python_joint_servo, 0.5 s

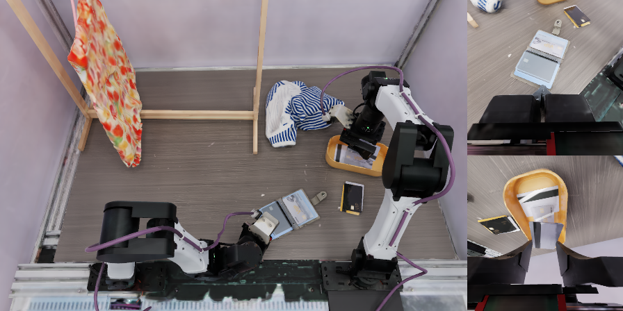R joints -6 111 86 -63 -1 -69, 352 -368 79, 2 2 -100, 89 -45 1, 54. L joints -88 106 30 44 -40 -24, 111 -67 19, 66 -62 -42, -67 -74 5, 0. Camera -172 0 960, 50 2 -87, 0 -100 -3
right.servo_j([-0.101, 1.944, 1.499, -1.101, -0.012, -1.200])
right.gripper.move(0.054)
left.servo_j([-1.531, 1.854, 0.531, 0.760, -0.694, -0.426])
left.gripper.move(0.000)

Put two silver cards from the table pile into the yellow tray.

right.servo_j([-0.102, 2.023, 1.381, -0.936, -0.017, -1.331])
right.gripper.move(0.050)
left.servo_j([-1.532, 1.861, 0.528, 0.707, -0.674, -0.427])
